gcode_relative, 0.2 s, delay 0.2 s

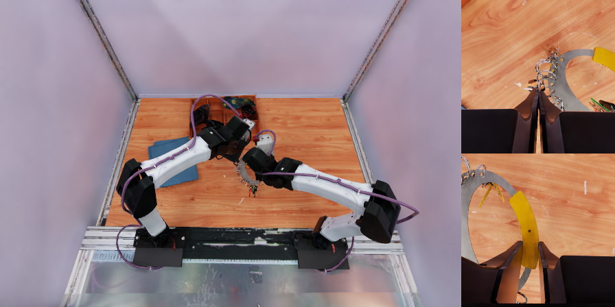R 236 -84 141, 69 7 -72, 17 -98 6, 18. L 285 13 161, 46 -32 -82, -53 -84 3, 2. Camera -167 19 944, 51 2 -86, 1 -100 -1

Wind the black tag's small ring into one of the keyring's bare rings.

T1 G91 G1 X-0.1 Y0.7 Z0.0 A0.0 B0.0 C0.0 S0.0
T2 G91 G1 X0.3 Y-0.4 Z0.4 A0.0 B0.0 C0.0 S0.0
